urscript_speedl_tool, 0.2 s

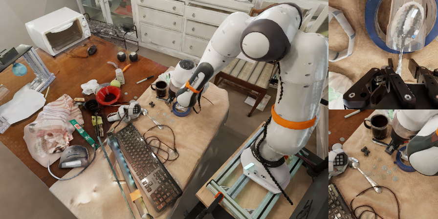R 36 855 706, -19 97 17, -55 4 -83, 33. Camera 888, 0 80 61, 100 0 0

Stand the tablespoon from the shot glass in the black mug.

speedl(in_tool([-0.003, 0.001, -0.001, 0.00, 0.00, 0.00]), a=5)
rq_move(152)
